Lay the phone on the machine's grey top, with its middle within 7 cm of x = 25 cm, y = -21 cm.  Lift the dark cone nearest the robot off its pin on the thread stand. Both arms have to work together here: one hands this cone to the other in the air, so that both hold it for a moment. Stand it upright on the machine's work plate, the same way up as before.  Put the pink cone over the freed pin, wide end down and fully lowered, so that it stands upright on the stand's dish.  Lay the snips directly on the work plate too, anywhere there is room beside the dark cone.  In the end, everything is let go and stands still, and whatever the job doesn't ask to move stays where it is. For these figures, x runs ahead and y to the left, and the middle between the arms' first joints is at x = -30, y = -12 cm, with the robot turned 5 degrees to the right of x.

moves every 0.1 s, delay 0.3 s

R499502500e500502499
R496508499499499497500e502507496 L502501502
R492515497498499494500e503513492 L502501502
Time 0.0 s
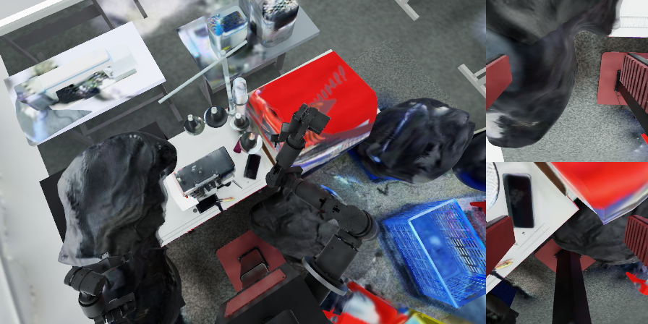C576 R550784337502600496598497479087e535757294 L364807206498600498584503553087e362779160

R487523494497498491500e505520487
R484531490497497489500e507524484
R482539484496496487500e509528480
R482545478496496486500e511529478
R484550471495496486500e513530477
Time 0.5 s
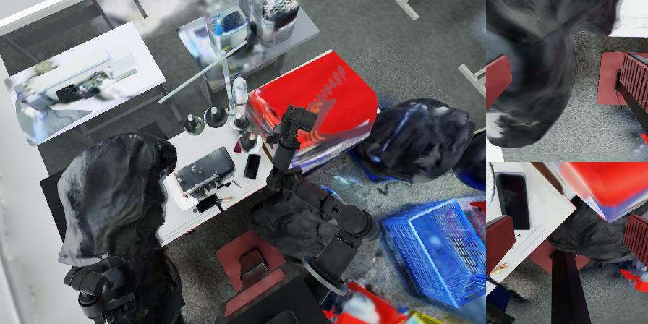C576 R546790336511599494597488478087e536761292 L364807206498600498584503553087e362779160

R486553463494496486500e514529476
R490554457494496485500e515528475
R495552454495496486500e515525475
R500549452495496487500e515523476
R504543454496497488500e514519479
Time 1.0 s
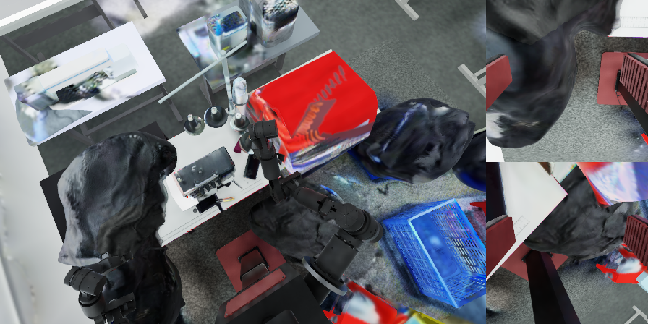C576 R537815321537592488591461482087e543776280 L364807206498600498585503553087e362779160

R506535459496498490500e512515482
R506526468497498493500e509511486
R505517480498499495500e506507491
R502508490e503503496
R501503496
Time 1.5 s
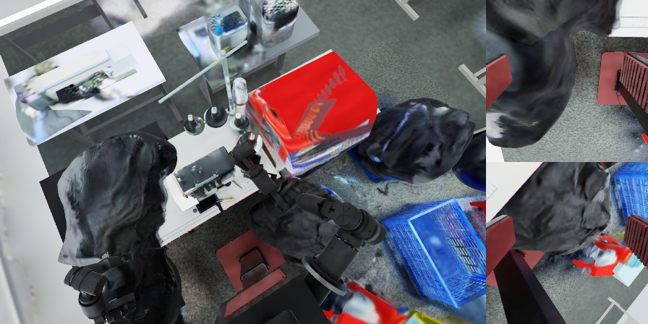C576 R538834301554583485582444487087e548784271 L364807206498600498585503553087e362779160

R501502498
R501502498
R500502497
R500502497
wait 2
R498505504501500503500e503502501
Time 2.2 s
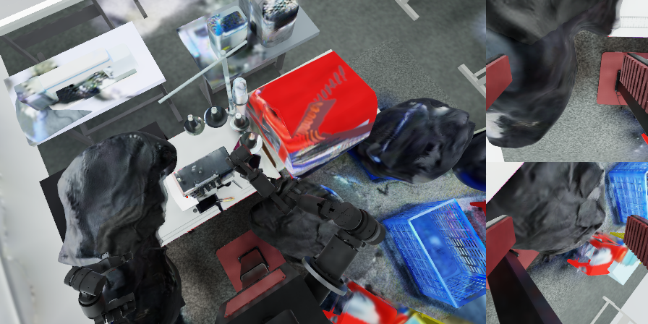C576 R538836299556581484581442488087e550786270 L364807206498600498585503553087e362779160

R491519517503499508500e510506504
R482535532507499515500e518510506
R473544543510499520500e526514508
R464543547511500524500e531515509
R459535545511501525500e533514509
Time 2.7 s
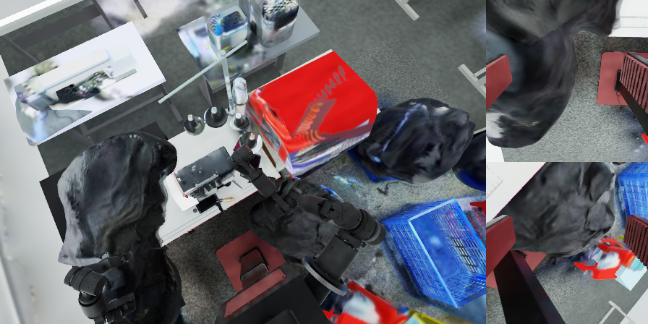C576 R534844305546588489587453487087e554788271 L364807206498600498585503553087e362779160

R460524540509502524500e532513508
R467514530507502520500e526510505
R480506519504502512500e517506503
R493502507502501505500e507502501
R499501502
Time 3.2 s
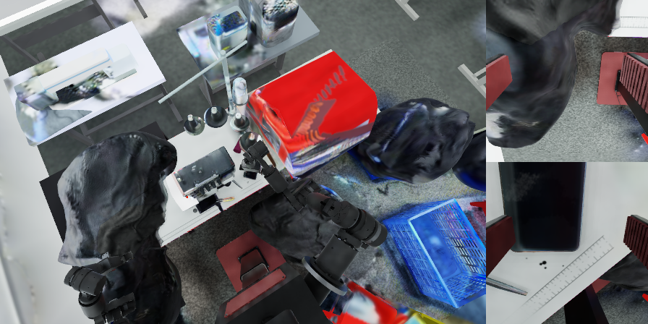C576 R515859324509599504598492480087e566794274 L364807206498600498585503553087e362779160

hold
hold
hold
R500503499
R500505499
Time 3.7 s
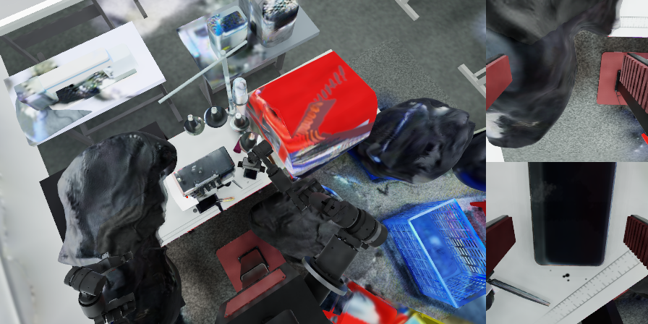C576 R512860328502600507598500479087e570795275 L364807206498600498585503553087e362779160

R500509499500501500500
R500513498500502500500
R501510498
R500510499
R500513499499501499500
R501510499
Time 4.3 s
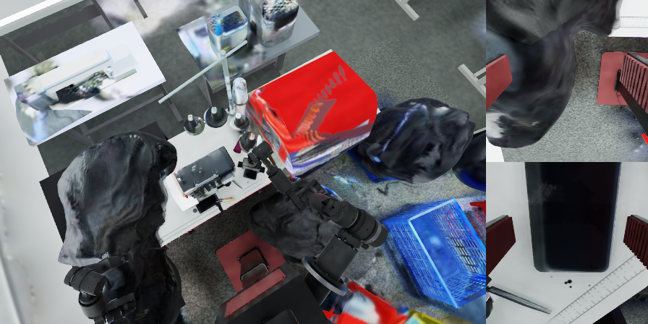C576 R512864328501600507597500477087e571796274 L364807206498600498585503553087e362779160

R500507500e505500504
R500508500e507501503
R501507501
R500505500
R500502500500500500477
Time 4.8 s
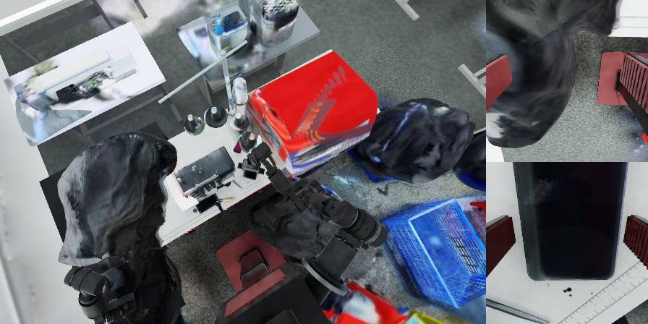C576 R512869327502600507597499476087e571796274 L364807206498600498585503553087e362779160

R500500500500500500477
R500500500500500500483
R500500500500500500486
R500500500500500500486
R500500500500500500486
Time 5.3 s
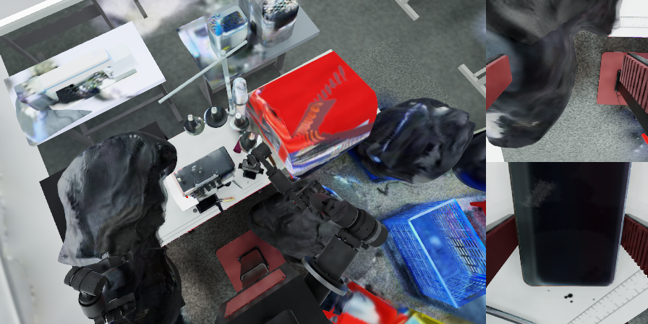C576 R512870328502600507597499475079e572796274 L364807206498600498585503553087e362779160

R502498499501497500490
R504495498501494500490
R508489494501489500490
R510484493501485500490
R512482492501482500490
R513481492502481500490
R512481492501482500490
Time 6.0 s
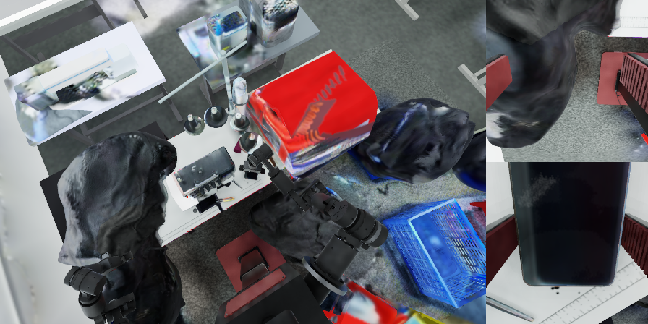C576 R514866325501600508600499491080e577797275 L364807206498600498585503553087e362779160

R510481493500482499490
R509481494500481499490
R508481495499481499490
R508480495498482499490
R507480495498482499490
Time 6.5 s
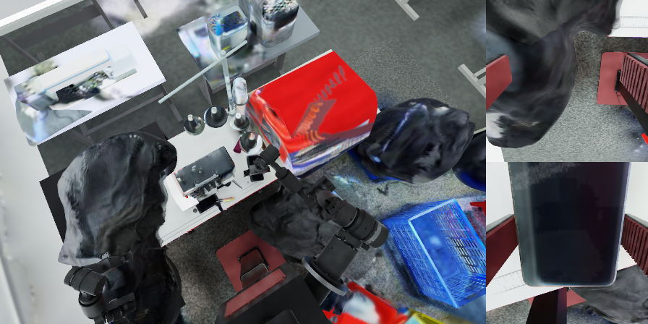C576 R520856321499600509596499526080e585797280 L364807206498600498585503553087e362779160

R507480495499481499490e510490523
R507480495499481499490e510489524
R507480496499481498490
R507480496499482498490
R507480495499481499490
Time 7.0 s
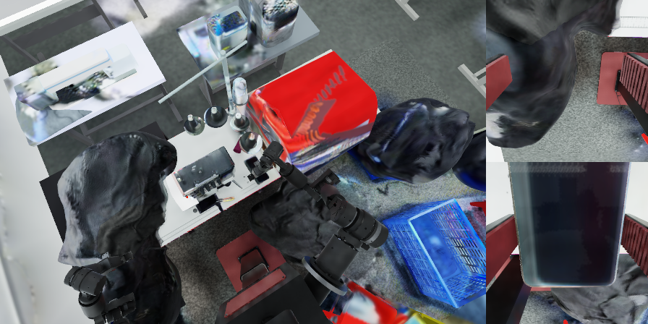C576 R524847317499600504581498558080e590794288 L364807206498600498585503553087e362779160

R507480495498481499490
R507479496498482499490
R506478497499482499490
R503471502500481500490e502481526
R499463508500481502490e500475530
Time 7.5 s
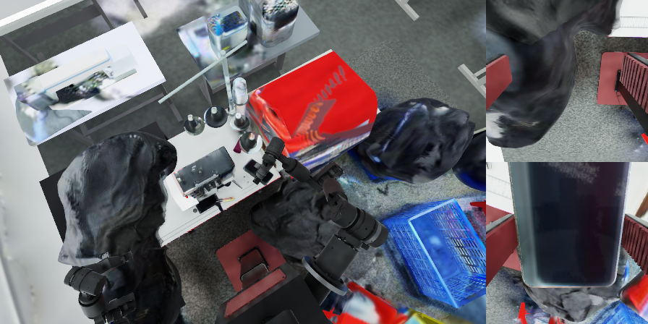C576 R527838314501600501559499581080e592789297 L364807206498600498585503553087e362779160

R496454517501482503490
R494448521502482504490
R493447522502483504490
R493448521501484504490
R495462515501488503490e501467525
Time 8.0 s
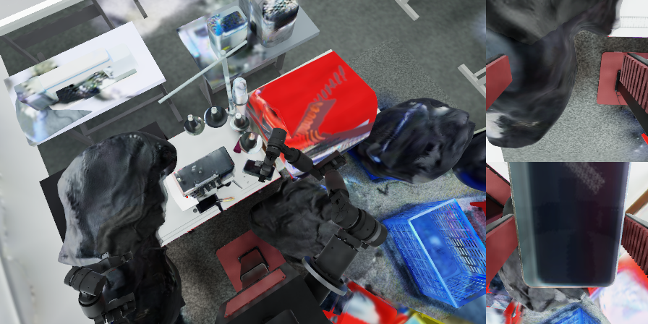C576 R527817318497600501524500597080e591777311 L364807206498600498585503553087e362779160

R496475511501493502490e506473520
R499488506501496501490
R500496502
R500499500
hold
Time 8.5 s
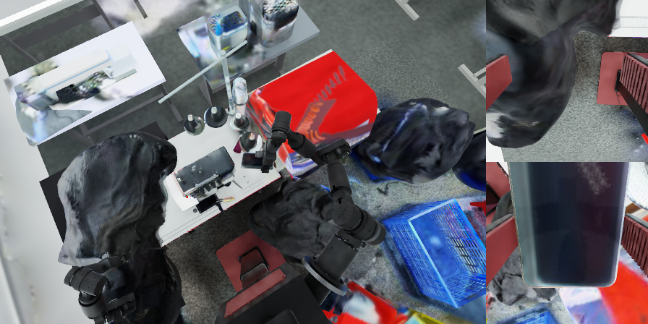C576 R525801325493600501505499600080e589764321 L364807206498600498585503553087e362779160

hold
R496500501e497499500
R484500502498501501490e490498499
R468500502496502503490e480497498
R454499502495503504490e470495496
R443500502494503504490e463492495
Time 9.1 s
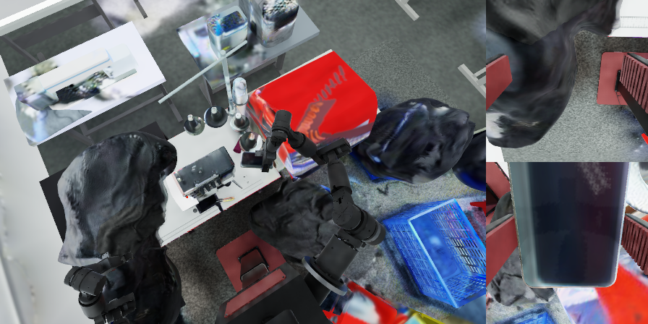C576 R522801326492600501506500600080e586763321 L364807206498600498585503553087e362779160

R436501502495503504490e457489493
R434502500496503502490e453485491
R435504498e451481489
R439506497500500499490e452478487
R446507496502500498490e455476485
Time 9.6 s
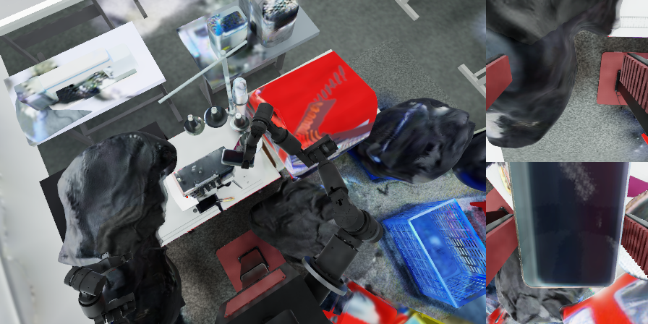C576 R494802327486599493511509599080e570758318 L364807206498600498585503553087e362779160

R453506497504499497490e458475484
R462505498505499496490e463475484
R470503499505499496490e470477485
R479502500504499497490e478482488
R488500500503499498490e487489493
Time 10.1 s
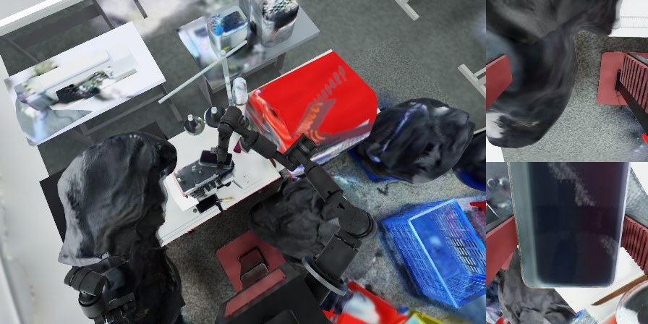C576 R469806327490599497512504599080e550748312 L364807206498600498585503553087e362779160

R495499499e495496497
hold
hold
hold
hold
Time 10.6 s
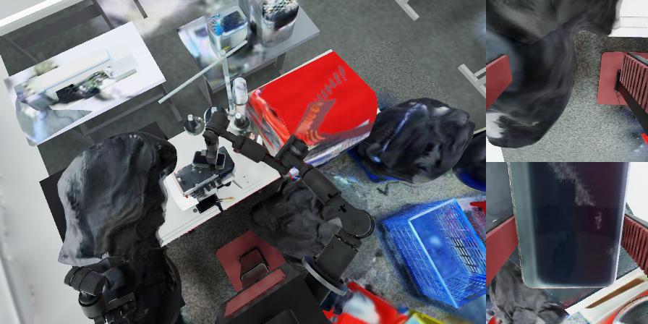C576 R463806327494600501510499599080e542743308 L364807206498600498585503553087e362779160

R500501500
R500502500
R500502500
R500502500
R500503500
R500502500
R500502500
R500503500
R500502500
R501502500
R500503500
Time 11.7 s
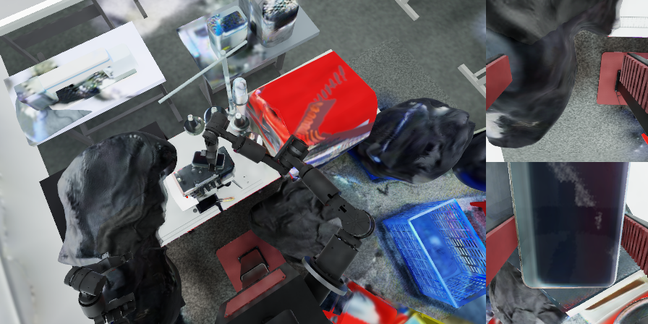C576 R463807327493600501510499599080e542743308 L364807206498600498585503553087e362779160

R500503500
R500502500
R500502500
R500502500
R500503500
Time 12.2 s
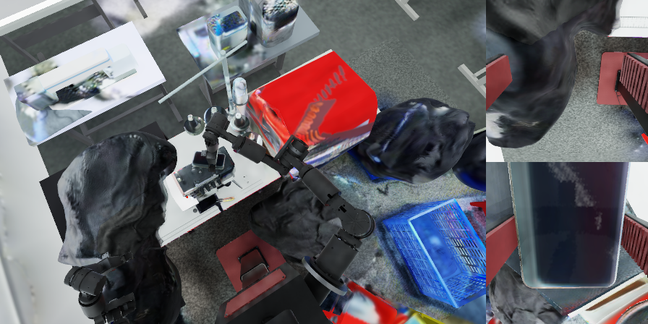C576 R463809327493600501510499599080e542743307 L364807206498600498585503553087e362779160

R501503500
R500500500
R500500500
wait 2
R500500500500500500514
R500500500500500500507
R500501500500500500506
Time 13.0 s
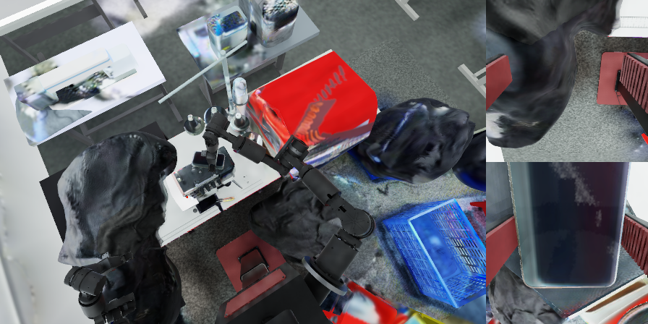C576 R463809327493600501510499599080e542744307 L364807206498600498585503553087e362779160

hold
hold
hold
hold
R500497500
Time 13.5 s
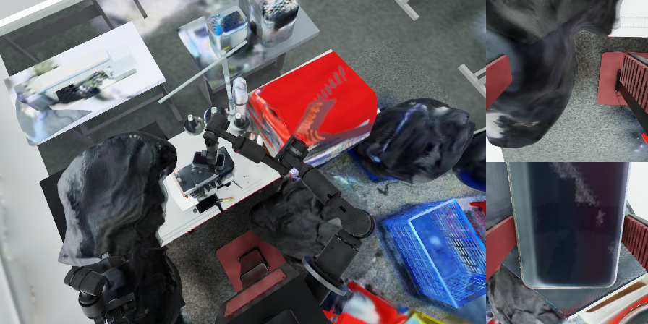C576 R463809327493600501510499599084e543744308 L364807206498600498585503553087e362779160

R500495500
R501490500
R501486500501501501500
R503485501504505503500
R505485502507508504500
R509488503509510506500
R510489503511512507500
R512491503512512507500
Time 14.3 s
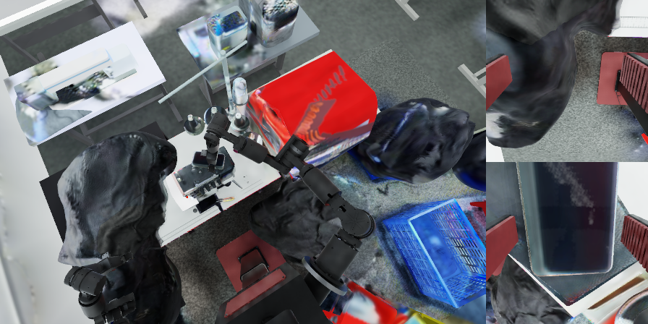C576 R463803326490599505516496599084e544745309 L364807206498600498585503553087e362779160

R511490502512512508500
R511490502512512508500
R511490502512512507500
R511489502512512507500
R510489502512513507500
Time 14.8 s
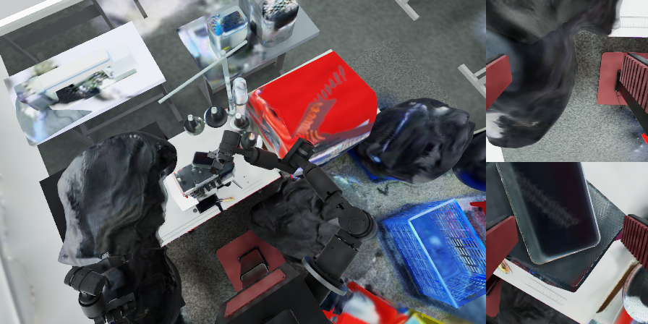C576 R469796328480593530543480588084e552754310 L364807206498600498585503553087e362779160

R510489501512513507500
R510489501512512507500
R510489501511512507500
R510490501511512507500
R506493500508508505500
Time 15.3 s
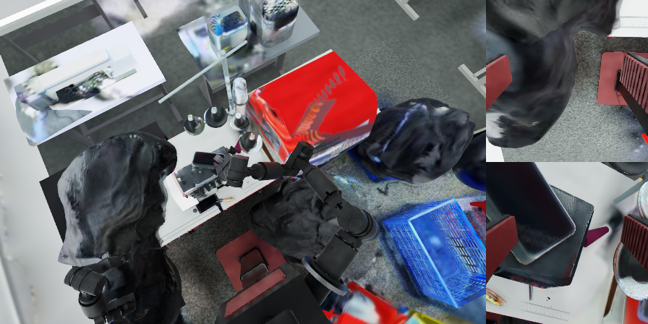C576 R474790330479581554566471569084e554759309 L364807206498600498585503553087e362779160

R504495500505505503500e498496501
R502498500502502501500e499495503
hold
hold
hold
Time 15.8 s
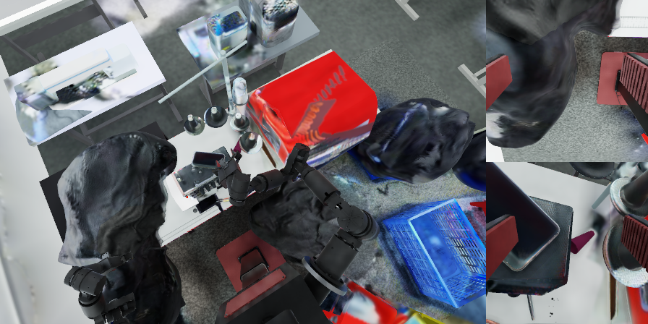C576 R478788329481573566577469556084e553760307 L364807206498600498585503553087e362779160

R503502502501502500500e500501499
R509507506502507502500e502505498
R517514512504513503500e506510497
R525520516507517504500e510514496
R532523518510519506500e513518495
R536523519512520508500e516520494
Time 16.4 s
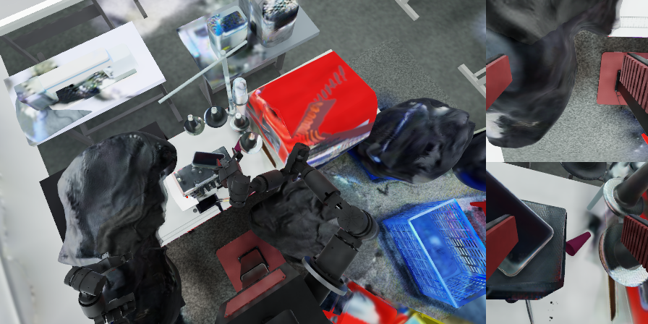C576 R481790332486570570583470547084e555762306 L364807206498600498585503553087e362779160

R537520517514520510500e517520493
R537516514515518511500e516520492
R534512510516515511500e516519492
R530508507515512511500e515516492
R524505503513509510500e513514493
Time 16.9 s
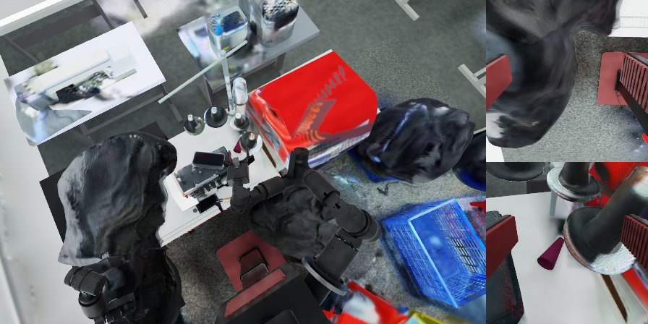C576 R498799342503551586598483507084e561770304 L364807206498600498585503553087e362779160

R518503501510506508500e510510494
R510502500506503505500e506506497
R504501500e503502499
hold
hold
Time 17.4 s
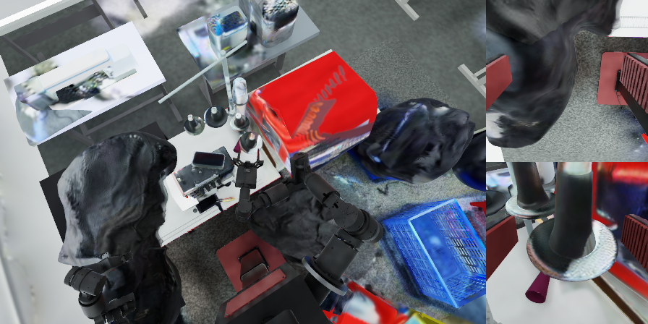C576 R508801344509535593600500490084e567776301 L364807206498600498585503553087e362779160

hold
hold
R501502503500500500481
R501503506500500500481
R501504510500500499485
R502504513
